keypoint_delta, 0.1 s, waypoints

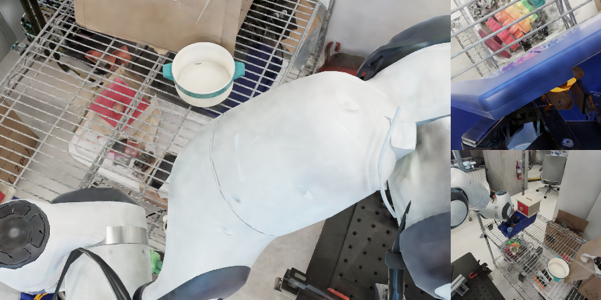R -279 808 185, -20 97 10, -62 -21 75, 37. Camera 848, 0 89 46, 100 0 0

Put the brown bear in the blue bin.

R494507499473491528519506472
